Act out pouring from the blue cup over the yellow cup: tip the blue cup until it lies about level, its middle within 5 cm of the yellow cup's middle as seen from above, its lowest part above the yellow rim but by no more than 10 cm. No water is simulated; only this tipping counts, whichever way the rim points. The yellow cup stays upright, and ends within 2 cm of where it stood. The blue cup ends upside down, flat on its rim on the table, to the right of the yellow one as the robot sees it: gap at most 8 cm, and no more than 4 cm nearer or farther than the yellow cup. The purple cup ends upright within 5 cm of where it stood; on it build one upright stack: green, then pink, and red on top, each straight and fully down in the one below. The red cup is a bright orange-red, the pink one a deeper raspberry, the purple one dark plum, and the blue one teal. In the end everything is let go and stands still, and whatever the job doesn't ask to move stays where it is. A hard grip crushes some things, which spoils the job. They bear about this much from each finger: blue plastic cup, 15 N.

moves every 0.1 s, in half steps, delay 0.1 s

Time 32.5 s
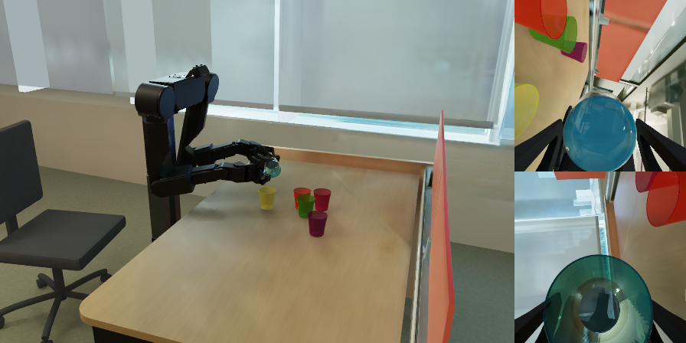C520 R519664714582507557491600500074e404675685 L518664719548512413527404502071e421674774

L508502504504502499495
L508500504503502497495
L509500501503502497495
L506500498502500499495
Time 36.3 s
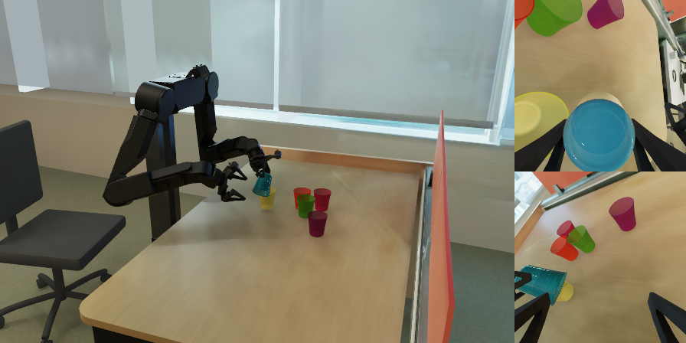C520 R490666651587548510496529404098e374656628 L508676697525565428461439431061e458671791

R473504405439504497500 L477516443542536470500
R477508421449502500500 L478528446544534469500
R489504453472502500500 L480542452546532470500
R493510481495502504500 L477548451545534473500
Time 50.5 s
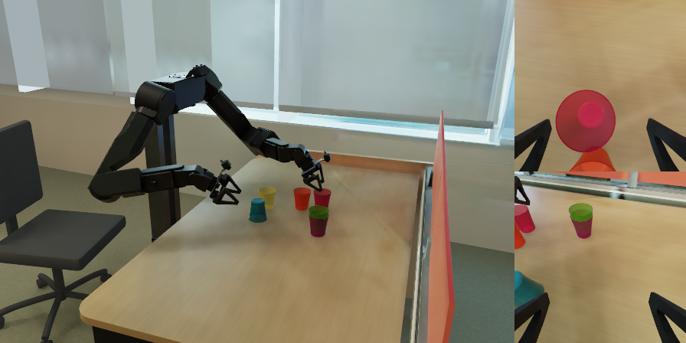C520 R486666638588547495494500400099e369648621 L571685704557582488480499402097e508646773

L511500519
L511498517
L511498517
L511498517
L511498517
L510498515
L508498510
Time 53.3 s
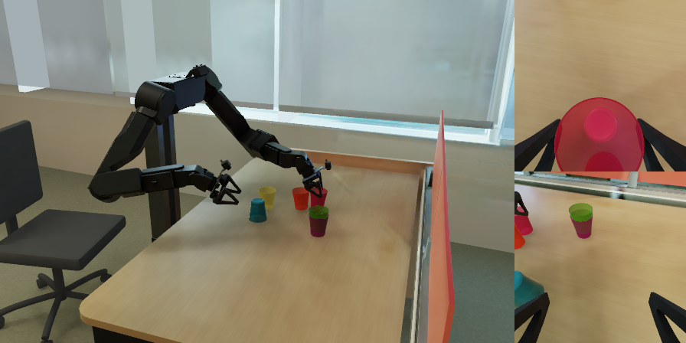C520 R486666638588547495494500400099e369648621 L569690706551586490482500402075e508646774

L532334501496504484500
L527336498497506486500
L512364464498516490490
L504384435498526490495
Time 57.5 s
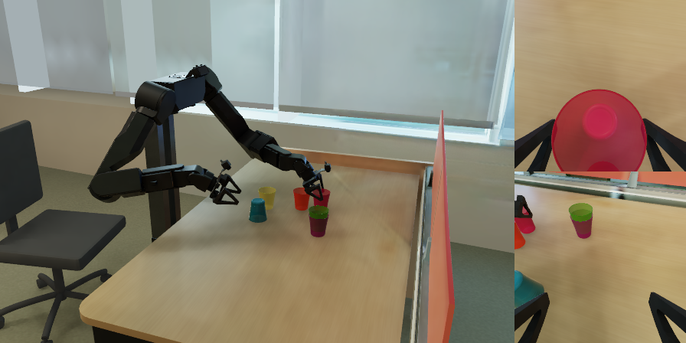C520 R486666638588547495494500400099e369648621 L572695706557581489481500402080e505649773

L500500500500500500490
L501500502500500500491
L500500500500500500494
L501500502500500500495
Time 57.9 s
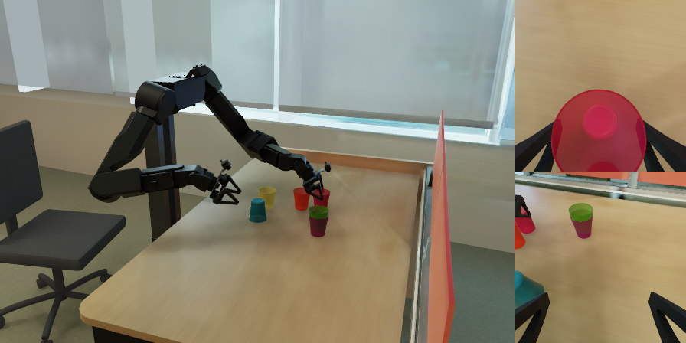C520 R486666638588547495494500400099e369648621 L573695706557581489482500402075e505649773

L500500500500500500495
L501472502500500500505
L501444502
L508398499
L520360503499502492500
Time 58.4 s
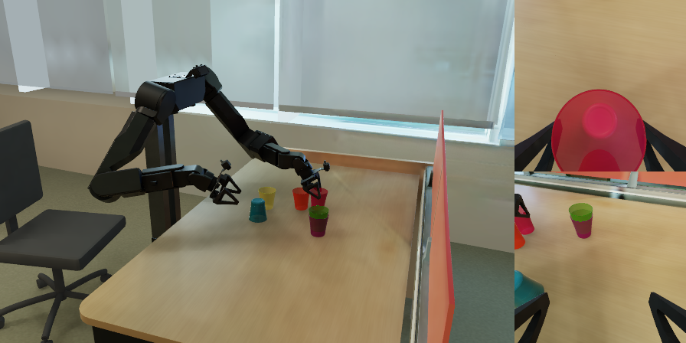C520 R486666638588547495494500400099e369648621 L568690706551585490482499402075e507647773

L531336503497502486500
L526338501497504486500e551434517
L512362474498514490500
L506374453499522492500
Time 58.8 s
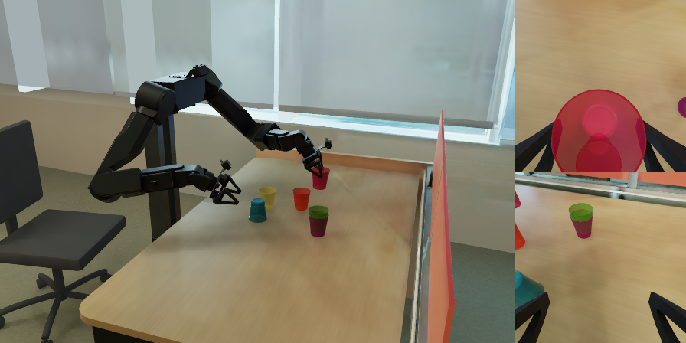C520 R486666638588547495494500400099e369648621 L570661702553584486477498403075e515637773

L498414420501532491500
L493448389499542492500
L475492370499546498500
L480504371499542498500
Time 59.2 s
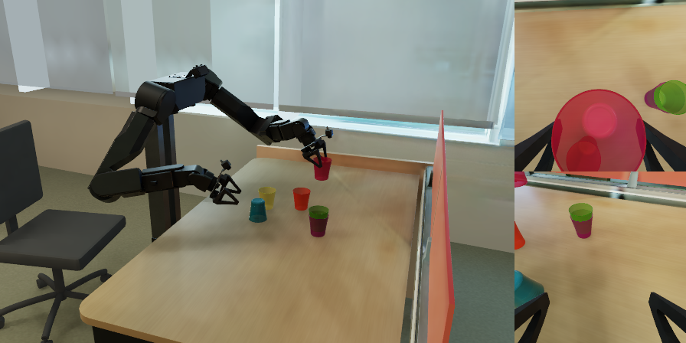C520 R486666638588547495494500400099e369648621 L568654684550582472452499412075e519631767

L489504383501540497500e513468431
L494500385501540497500e514460429
L496502393502538495500
L494510398503534497500
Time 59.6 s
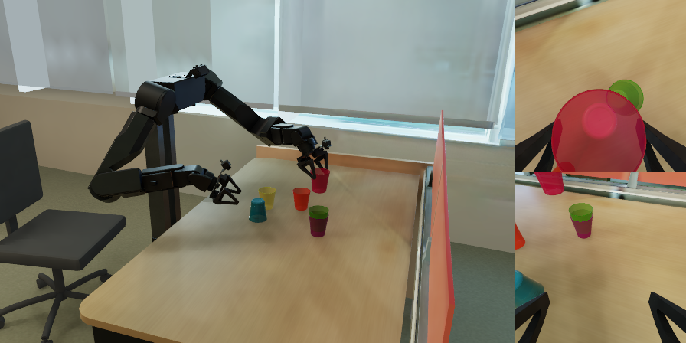C520 R486666638588547495494500400099e369648621 L562658656538581455424499434075e519627752

L498528430504522499500
L506536459504510499500
L511526490
L511506500
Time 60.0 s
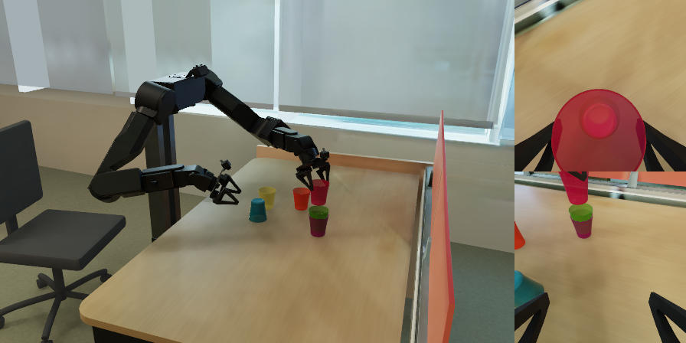C520 R486666638588547495494500400099e369648621 L562664649534582454420499440075e518625744

L506490498
L505488496
L505488496
L506488498
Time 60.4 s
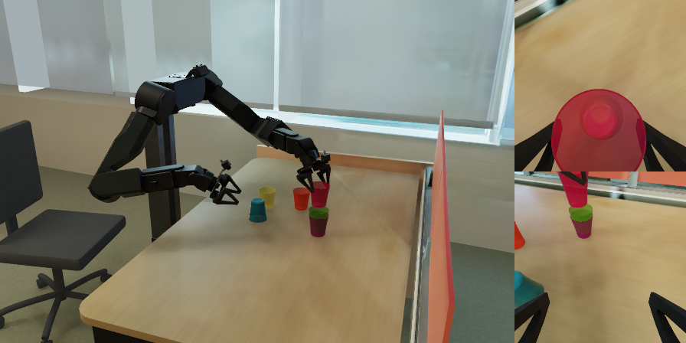C520 R486666638588547495494500400099e369648621 L562664649534582454420500441075e518625744

L503488497
L501494497
hold
hold
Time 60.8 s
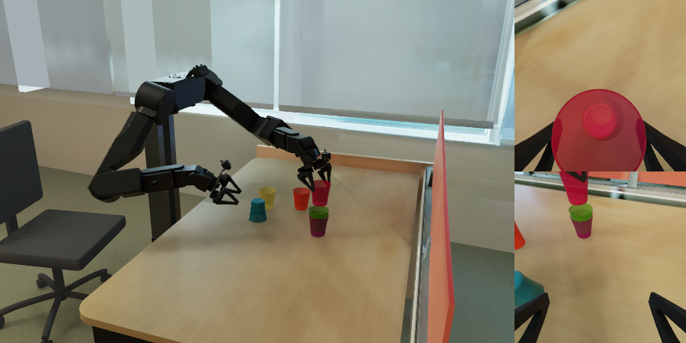C520 R486666638588547495494500400099e369648621 L562663649534582454419500441075e518624743

hold
L497522497
L494548496
L492576501
L489594506504498505500
L488594513505496507500
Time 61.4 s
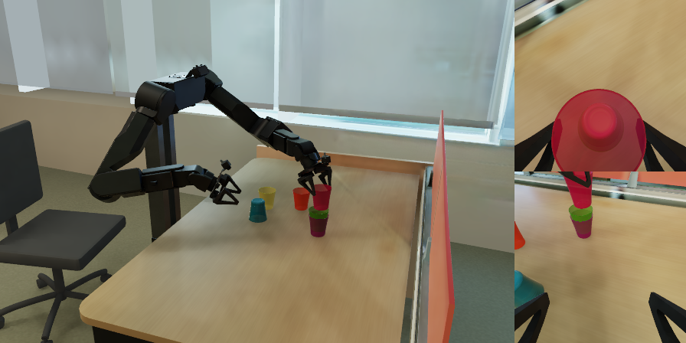C520 R486666638588547495494500400099e369648621 L563672647535580452419500441075e517626742

L490578512504498505500
L493560509
L495552508
L492540507505498502524
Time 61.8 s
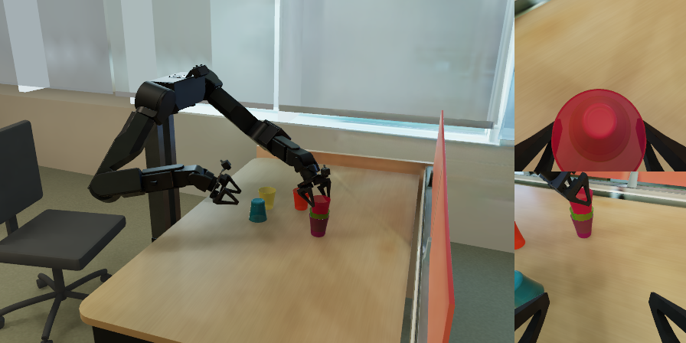C520 R486666638588547495494500400099e369648621 L563679647535580452419500441079e515628740

L490530508505498502524
L489522504503500503515
L489522506
L492522507
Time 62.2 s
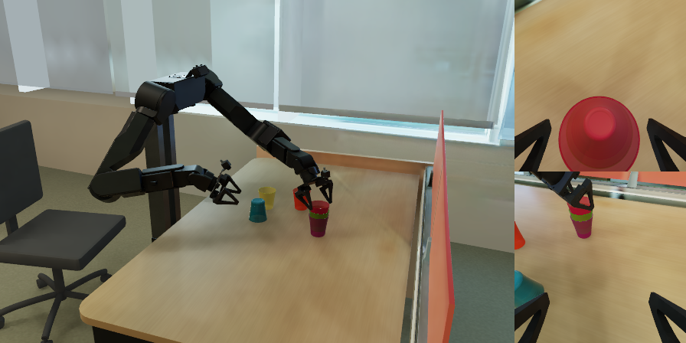C520 R486666638588547495494500400099e369648621 L563680647535581453420500441098e515629740

L492520507
L492518507
L495512504
L499504503
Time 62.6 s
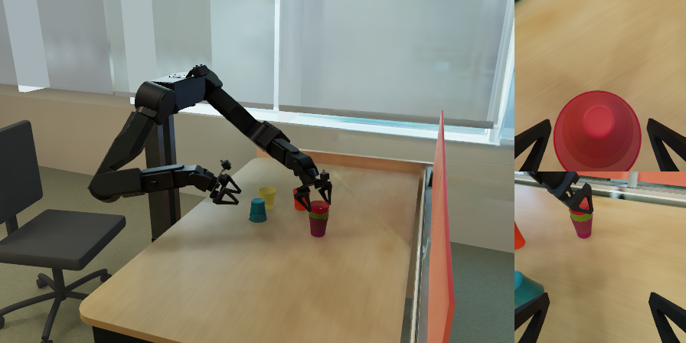C520 R486666638588547495494500400099e369648621 L562683648534582454420500441098e514629740

hold
hold
L499472503
L499446503
L499406513494502496500
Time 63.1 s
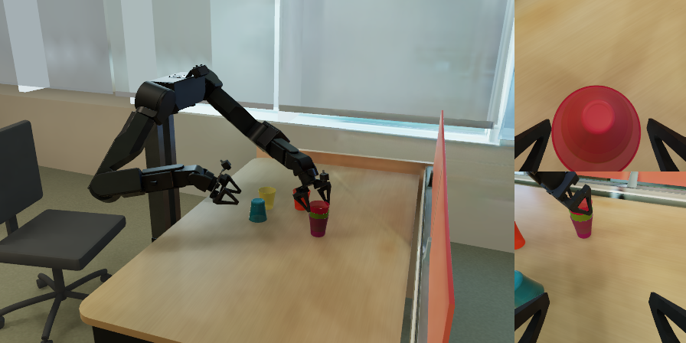C520 R486666638588547495494500400099e369648621 L558679647532584455419499441098e515630743

L508386540493500494500
L516408584493498492500
L508444608492496490500
L496490623493496492500
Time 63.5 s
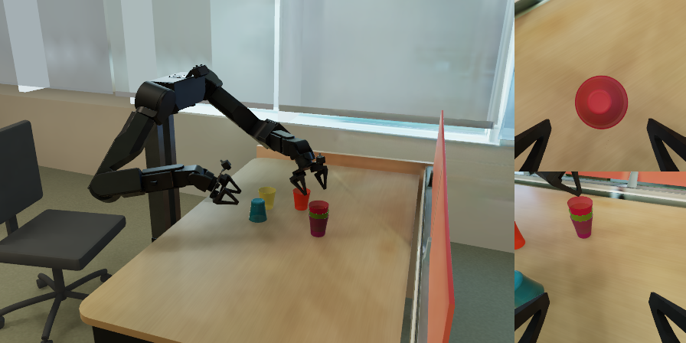C520 R486666638588547495494500400099e369648621 L559665659536581453420501440098e517631755

L481530627495498498500
L480536625495498498500
L488524624494498496500e460538623
L490520623494496496500e455530621
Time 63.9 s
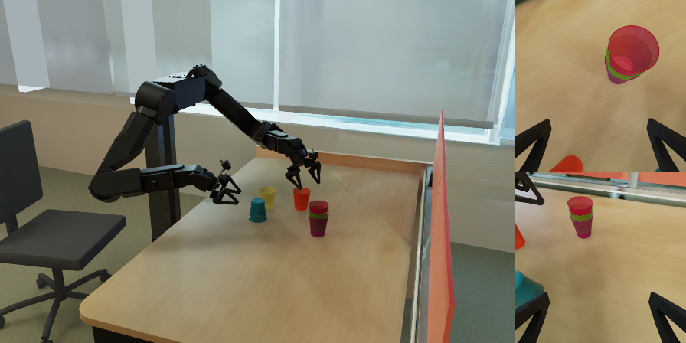C520 R486666638588547495494500400099e369648621 L555674685538579451421500439098e511639782

L488526622494494496500
L487528616496498495500
L489530609
L496538576499496498500
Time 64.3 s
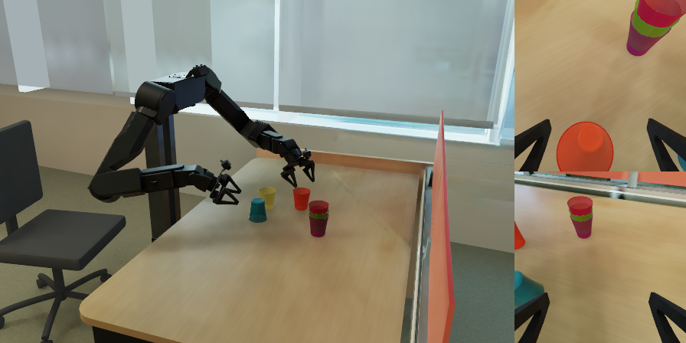C520 R486666638588547495494500400099e369648621 L552681705540576450422500437098e504643798

L501546549
L504528522
L507514519
L509500512
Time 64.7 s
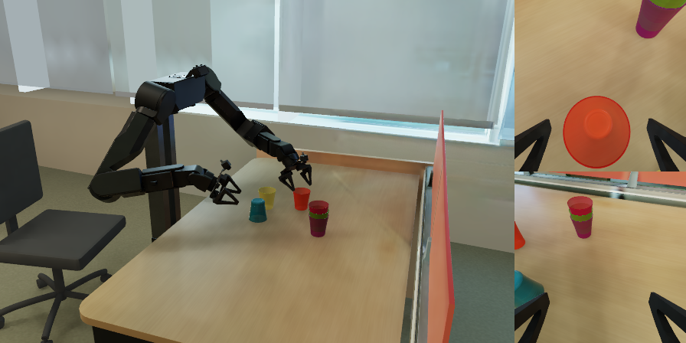C520 R486666638588547495494500400099e369648621 L551686708540576449422499437098e501643803

L506498511
L506498511
L506498511
L509498512
L507498512
L507498508
L503498503
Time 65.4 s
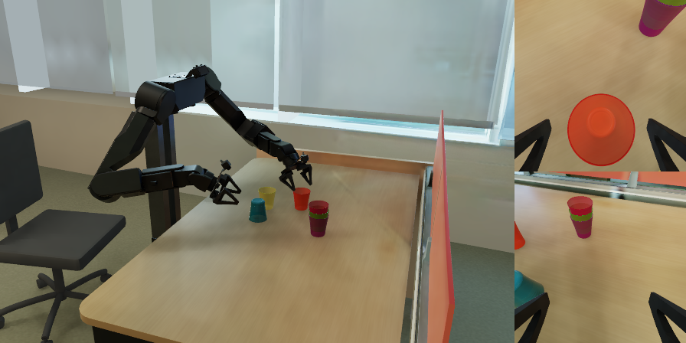C520 R486666638588547495494500400099e369648621 L552686709541576450423500437098e501643804

hold
hold
L501514497
L500528494
L496542495
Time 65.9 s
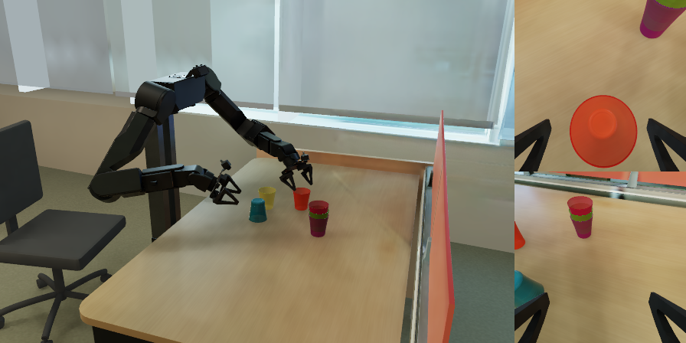C520 R486666638588547495494500400099e369648621 L553687709542575450423500436098e501643804

L491546493
L484544487501502504495
L482542485501502504495
L480526482500504504490
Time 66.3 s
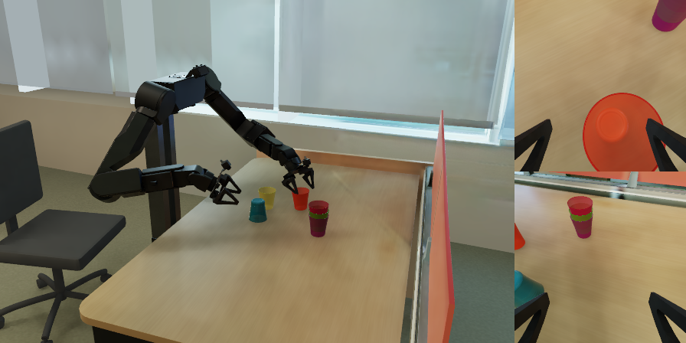C520 R486666638588547495494500400099e369648621 L555693711543576451424501435093e500644804

L480516482500504504490
L482510481499502503490
L482510481499502503490
L482510479497502503490
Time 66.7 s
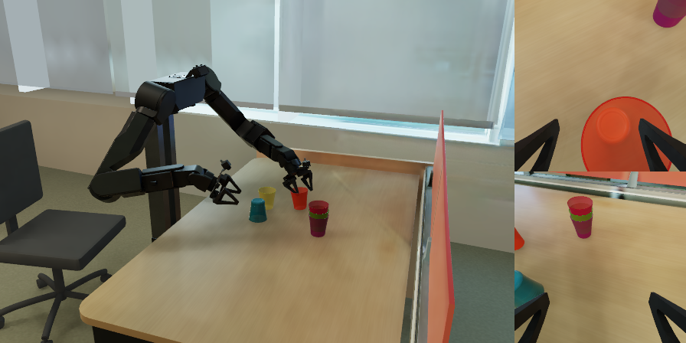C520 R486666638588547495494500400099e369648621 L554693711543576451424501436074e500645803

L482510479497504503493
L484510487
L494506496
hold
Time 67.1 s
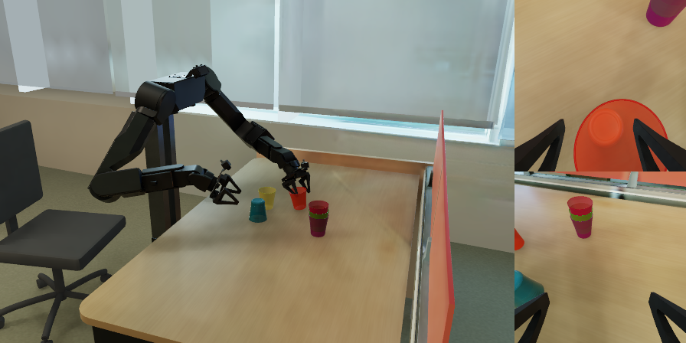C520 R486666638588547495494500400099e369648621 L552694709541576450423500436069e500645802

hold
L499472496500500500495
L499442498500500500495
L504390492497502497490
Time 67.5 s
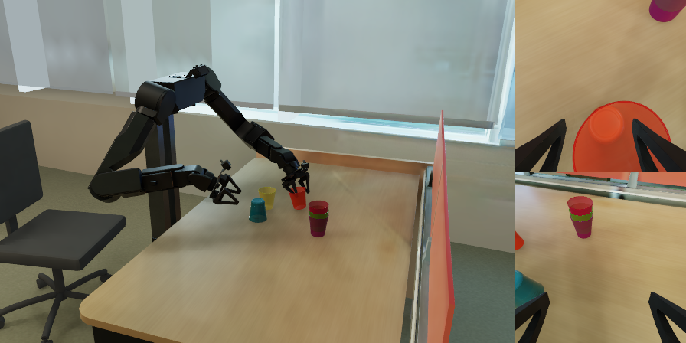C520 R486666638588547495494500400099e369648621 L550694709539578452423499436064e501644802

L513356495495502493490
L530332500493500488490
L526336501494500489500e528464507
L522356468495502491500e536474472
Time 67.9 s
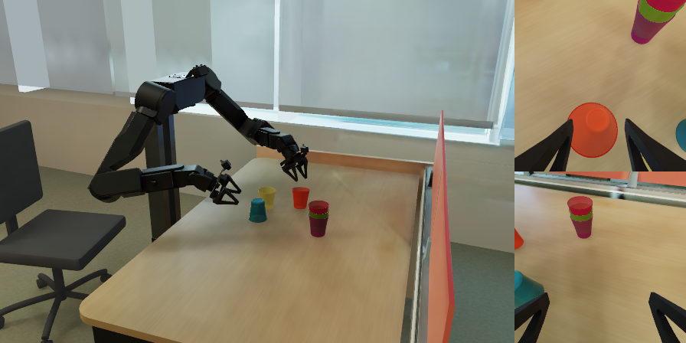C520 R486666638588547495494500400099e369648621 L551668708538579452423499436050e506640799

L525372435495500491500
L527402390493502492500
L526440369493504494500
L528484374
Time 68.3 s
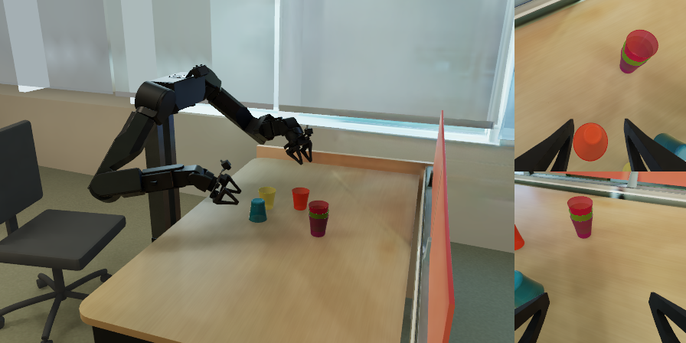C520 R486666638588547495494500400099e369648621 L554653690540576449422498437050e512637787

L533492381
L535488382
L537486380
L534490385
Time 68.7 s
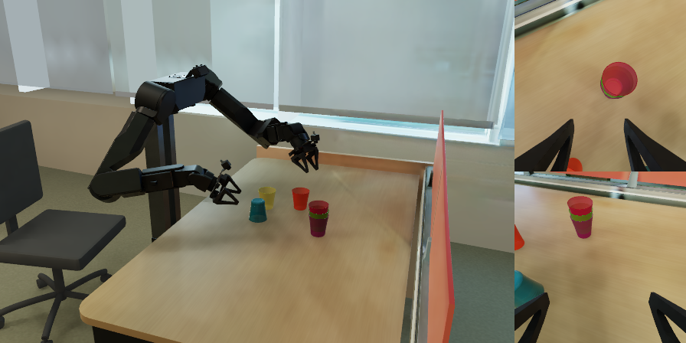C520 R486666638588547495494500400099e369648621 L557653665539576449422498437050e517634763

L535496393
L531514429
L525530459
L520524490504496499500
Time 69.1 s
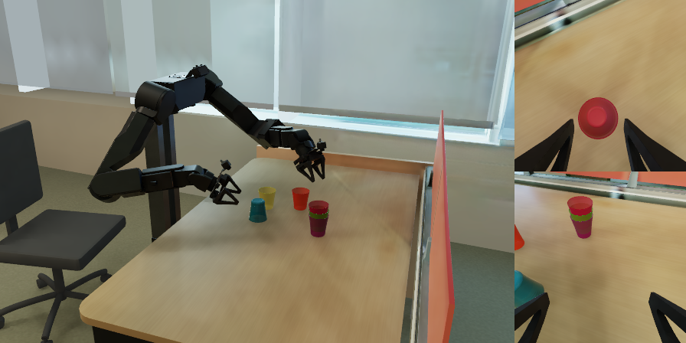C520 R486666638588547495494500400099e369648621 L560657648539576448422498438050e517629747

L516506503
L509488501
L508486497
L508486497
L508486499
L506484498
L506486498
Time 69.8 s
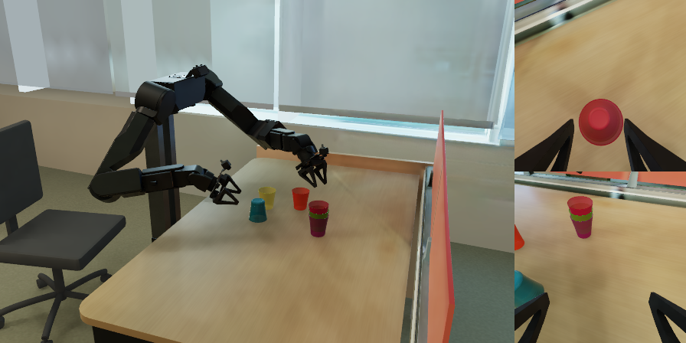C520 R486666638588547495494500400099e369648621 L562659648540577450423499436050e516629745

L504490499
L502494499
hold
hold
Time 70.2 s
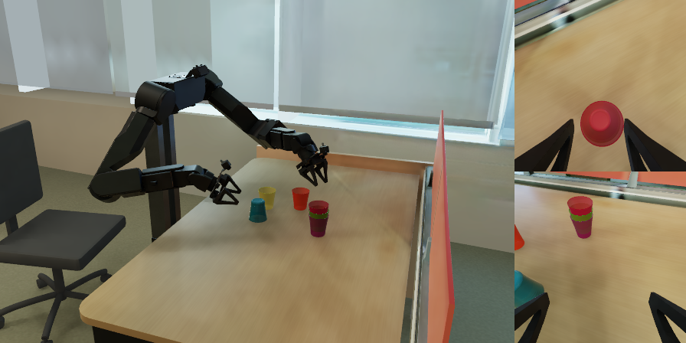C520 R486666638588547495494500400099e369648621 L562657648541576450423499436051e517630747

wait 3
L495510525500498500505
L489518551500496500505
L482538590500494500512
L485566625503488503510
L478570636503488503515
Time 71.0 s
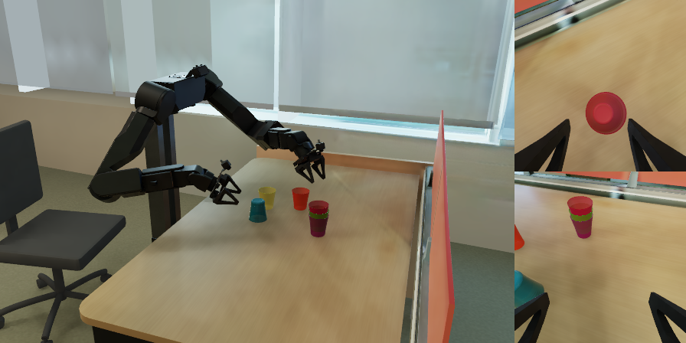C520 R486666638588547495494500400099e369648621 L559662664544576452426500433065e515635759

L472556626501492502511
L470546620499492503515
L473548623501490502510
L473550627501490502515
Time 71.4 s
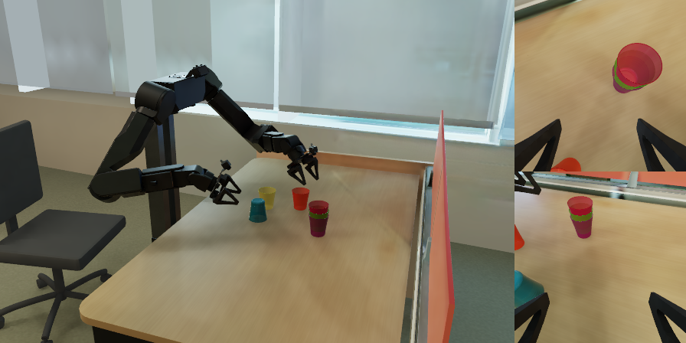C520 R486666638588547495494500400099e369648621 L555670685547576454430500429083e508644779

L473552627501492502511e441536611
L474554619501492502513e438530602
L475556610501490504508
L482560577503494503506
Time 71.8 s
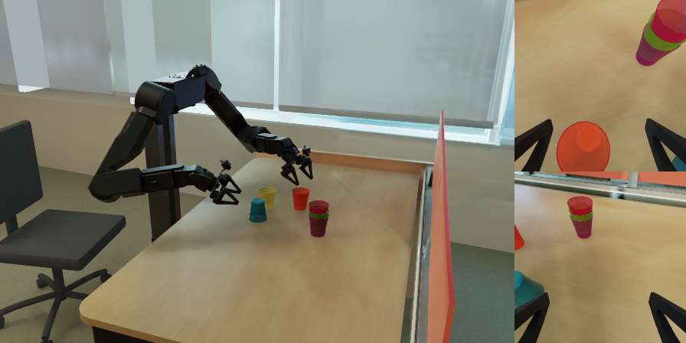C520 R486666638588547495494500400099e369648621 L551678703549575456433500425097e501648793

L492564552
L491548529504498505500
L493536528505496507500
L498520522503496503500
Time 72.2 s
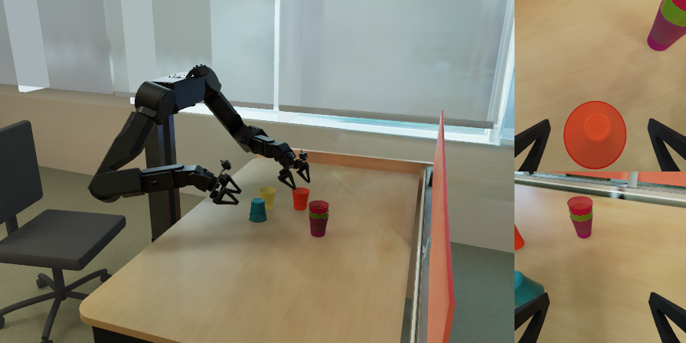C520 R486666638588547495494500400099e369648621 L551683707550575456434500425099e497650799

L498520522504496505500
L497520520504498505500
L497520520
L499516520
L499512515
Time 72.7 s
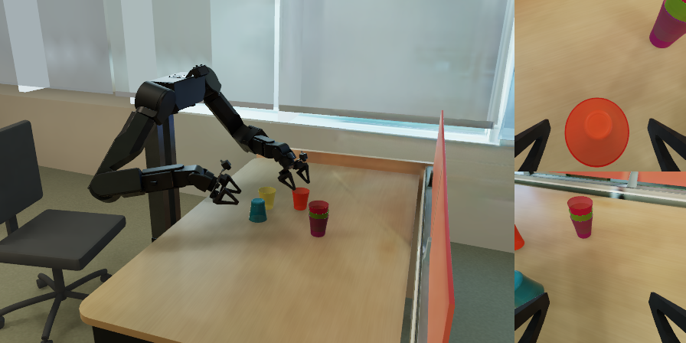C520 R486666638588547495494500400099e369648621 L550685709549576457434500425099e496650799

L500504504
hold
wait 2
L502516499
L505530496
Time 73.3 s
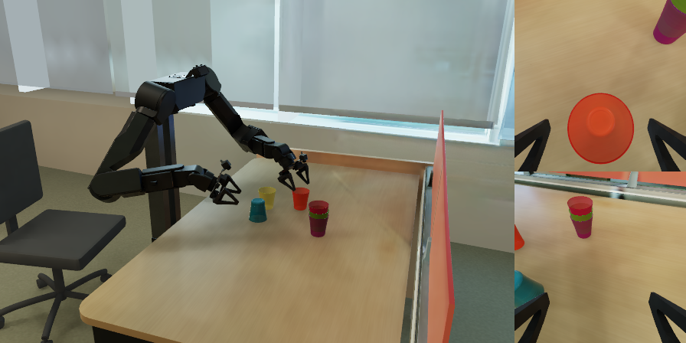C520 R486666638588547495494500400099e369648621 L551686709549576457435500424099e496650800

L502540495
L497540491
L491532488
L487526481
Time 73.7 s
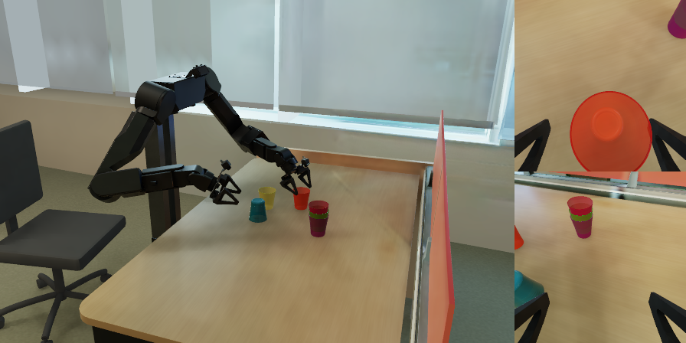C520 R486666638588547495494500400099e369648621 L553693712551576459436502423099e495651800

L485516476496502501495
L486506473496502501495
L486500473496504501490
L488498474498504501492
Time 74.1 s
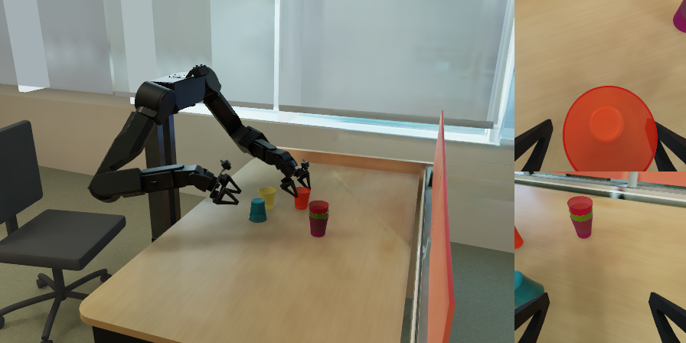C520 R486666638588547495494500400099e369648621 L553695712551576459436501423091e494651800

L489498476
L489498476
L493496481
L498496490
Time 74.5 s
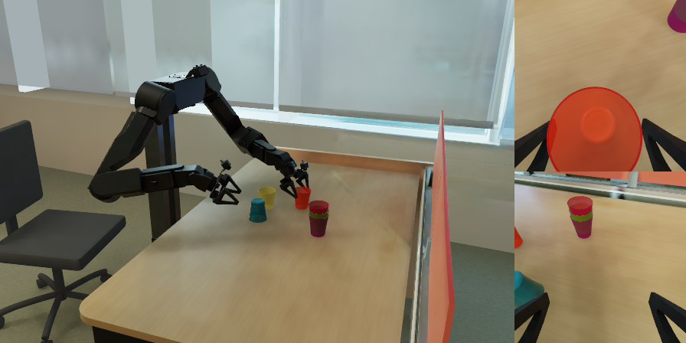C520 R486666638588547495494500400099e369648621 L551695710549576458435500424086e494652799

L500496496500500500495
L500496496498500501495
L500498496497500499490
L501498497499500498490
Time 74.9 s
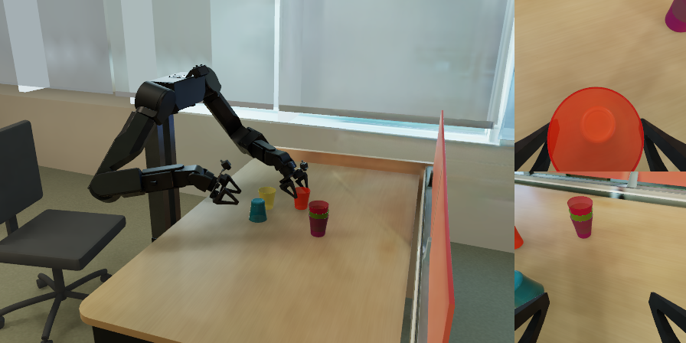C520 R486666638588547495494500400099e369648621 L551695709549576458435500424077e494652799

L499498498500500500490
L500498500500500500490
L500498500500500500495
L500500500500500500495
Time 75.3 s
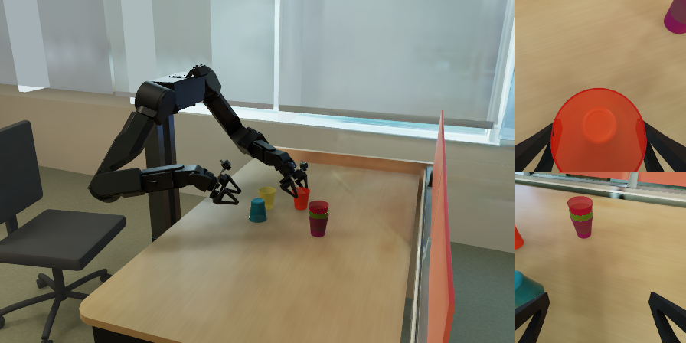C520 R486666638588547495494500400099e369648621 L551695709549576458435500424075e494652799

L500500500500500500495
L500500500500500500505
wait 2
L500470500
L500442500
L508396497
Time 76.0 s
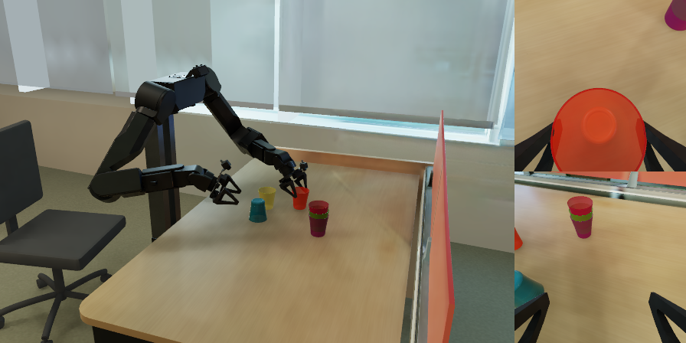C520 R486666638588547495494500400099e369648621 L548691709546579459435498424075e496650798

L515362499495502493500
L523344504496500489500
L524348506498500490500
L523368470497504491500
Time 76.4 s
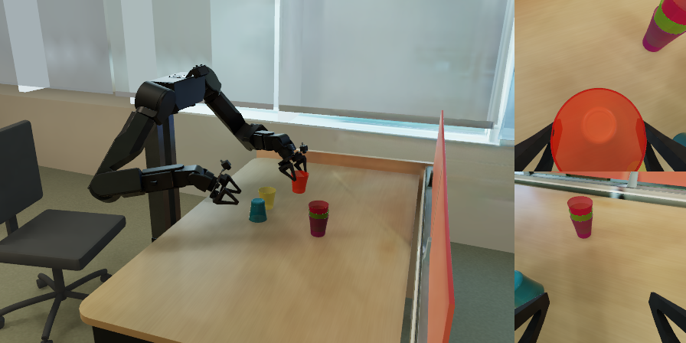C520 R486666638588547495494500400099e369648621 L549666707546578458434499425075e503645795

L528380443497506491500e555464446
L528422404496510495500
L526458375495514498500
L530494378500512500500
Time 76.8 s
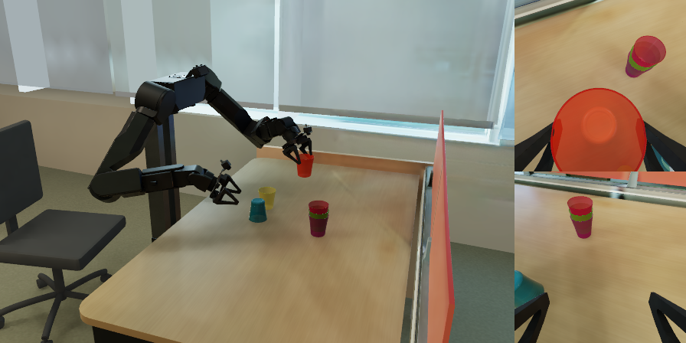C520 R486666638588547495494500400099e369648621 L553651691546575453429499430075e511640783

L533506383503510501500
L533506383503508501500
L535500381503510501500
L533504388503510501500
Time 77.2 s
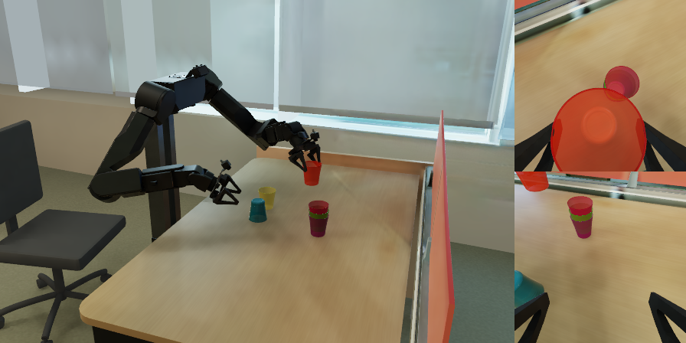C520 R486666638588547495494500400099e369648621 L558651662541575448422499438075e516634760

L536510397504506500500
L527532430505504502500
L521548458
L516540492
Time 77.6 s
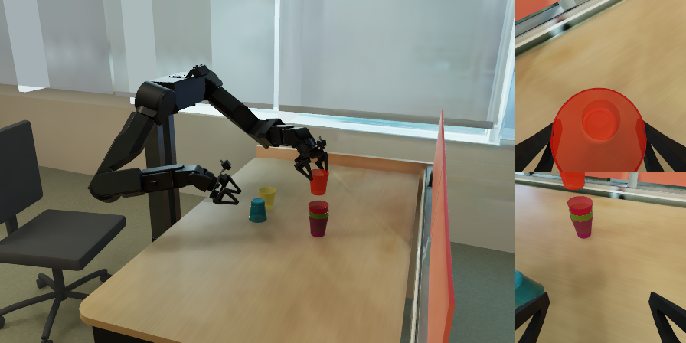C520 R486666638588547495494500400099e369648621 L562656648539576448419500441075e517629747

L512520504
L505502502
L503498501
hold
